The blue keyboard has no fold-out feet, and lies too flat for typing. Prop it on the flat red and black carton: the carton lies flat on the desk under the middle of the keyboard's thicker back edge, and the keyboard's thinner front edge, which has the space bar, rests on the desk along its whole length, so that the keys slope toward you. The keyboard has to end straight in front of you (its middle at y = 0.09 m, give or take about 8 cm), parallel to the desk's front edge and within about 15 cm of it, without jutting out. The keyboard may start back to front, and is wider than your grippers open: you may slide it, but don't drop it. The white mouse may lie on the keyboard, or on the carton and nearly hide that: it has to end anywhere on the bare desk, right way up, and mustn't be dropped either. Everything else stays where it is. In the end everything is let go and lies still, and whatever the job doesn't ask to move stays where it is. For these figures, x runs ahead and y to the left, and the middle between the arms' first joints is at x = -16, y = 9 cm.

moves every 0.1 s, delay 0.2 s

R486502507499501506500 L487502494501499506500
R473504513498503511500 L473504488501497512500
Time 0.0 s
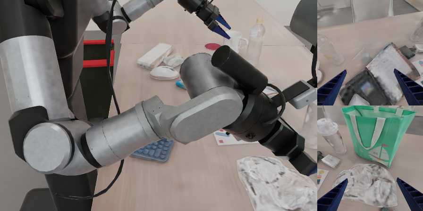C535 R577604365578558522528499404104e463581346 L571604528580557483479500402104e458587533

R462503521497503515500 L462504482502496516500
R455504525497503519500 L455505479503496519500
R454503526496503519500 L454503477503497519500
R454503525496504519500 L455503478502496519500
R453504526497504519500e520485497 L455504478502496519500e512480519
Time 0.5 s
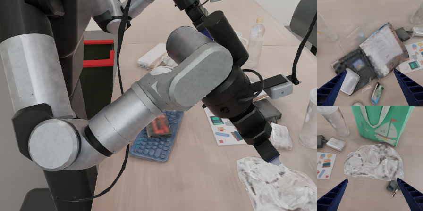C535 R556608374557581513519502402104e467578345 L550608519558581490488496401104e459583536

R453504527497503519500e521474488 L455503477503496519500e511457544
R452505523496503520500 L453506481504497521500
R452505524496503520500 L452506481504497521500
R452506523495503520500e526460492 L453505480504496520500e521456517
R453506522495503520500 L454505481504497520500
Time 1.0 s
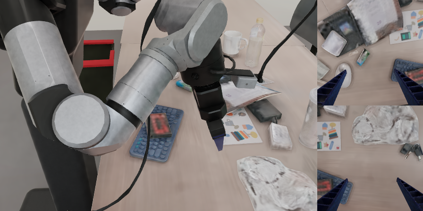C535 R530610388524597505509503400104e477567343 L525611507524597496499496400104e466569546

R465504516497502515500 L465504486503498515500
R476503511498501510500 L477503490502498510500
R488502505499501505500e506491501 L489501496501499505500
R497500501e503494499 L498500500e501494502
hold
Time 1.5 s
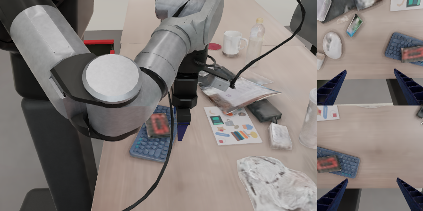C535 R513612396500600500505500400104e486556343 L509613500500600500504500400104e474557549

hold
hold
hold
L499506490500508500500
L497512479500516500500
L494518469500523500500e516500486
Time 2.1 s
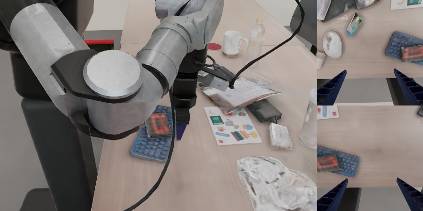C535 R513612395500600500504500400104e486555343 L508613499500600500499500400104e476557548

L494521464500528500500e519498483
L494522464500530500500
L493522463500529500500
L493522463500529500500
L494522463500529500500e521497472
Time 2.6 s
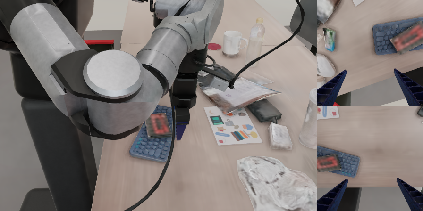C535 R513612395500600500504500400104e486555343 L506624481500600500452500412104e484559538

L494522464501528500500e522493471
L494522466501529500500
L494522464500529500500
L495522464501528500500
L495521467501528500500e511501466
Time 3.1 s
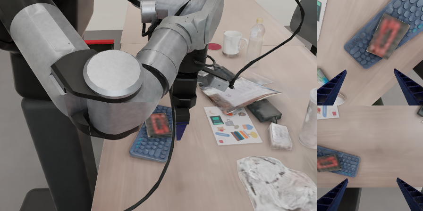C535 R513612395500600500504500400104e486555343 L502636461500600499413499451104e492561522

L496521470500528500500e509499469
L498518482500515499500
L499516492
L499510498
L498504500
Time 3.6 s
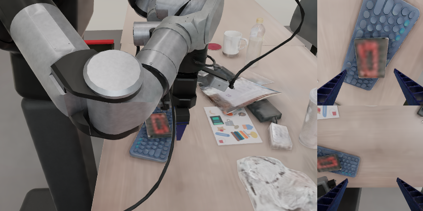C535 R513612395500600500504500400104e486555343 L501645448501600500401500483104e495564509

hold
hold
L499505500501500503500
L498508500502500506500
L499509500501499505500
L500509499501499503500
